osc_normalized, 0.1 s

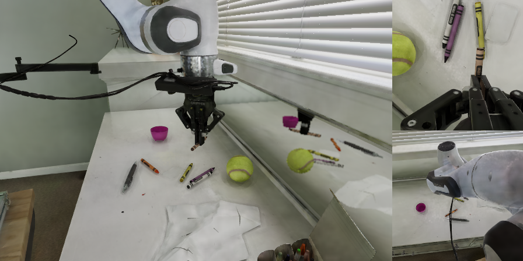R 561 67 72, 1 -1 -100, -61 79 -2, 8. Camera 286 -483 344, 40 84 -37, 90 -43 0

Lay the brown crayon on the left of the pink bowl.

[0.000, 0.000, 0.000, 0.000, 0.000, 0.000, 1.00]
